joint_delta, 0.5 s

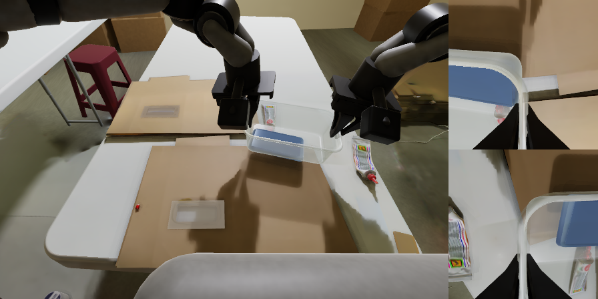R joints -49 84 -34 -133 -2 -41 -81, 378 -160 82, 2 15 -99, 21 97 15, 6. L joints -86 43 -70 -103 -13 -50 -68, 408 6 82, 2 -17 -99, 22 96 -16, 5. Torso joints 400. Base. Camera 63 56 365, 69 -1 -73, 0 -100 1

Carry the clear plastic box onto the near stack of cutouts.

R433468413436477547511494 L459667443351496542541495 B500500500
